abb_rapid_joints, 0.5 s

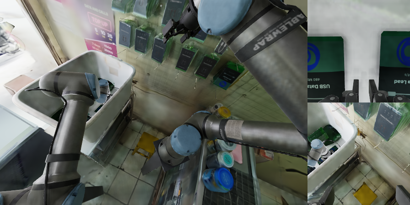R joints -72 -54 -110 -79 84 15, 370 -353 435, 48 3 -88, 2 -100 -2, 88. L joints -106 -171 -67 -34 89 301, 659 -31 -355, 0 -1 -100, 68 -73 0, 17. Camera -59 -40 663, 49 -36 -80, -37 -91 19
T_ROB_R: MoveAbsJ [-71.7,-53.9,-110.1,-79.4,84.1,15.4], vmax, fine, tool0;
T_ROB_R: g_MoveTo 87.6;
T_ROB_L: MoveAbsJ [-106.3,-170.6,-66.7,-33.9,89.0,300.6], vmax, fine, tool0;
T_ROB_L: g_MoveTo 17.4;

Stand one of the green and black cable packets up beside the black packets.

T_ROB_L: MoveAbsJ [-106.4,-171.1,-66.4,-34.1,89.0,300.6], vmax, fine, tool0;
T_ROB_L: g_MoveTo 17.6;
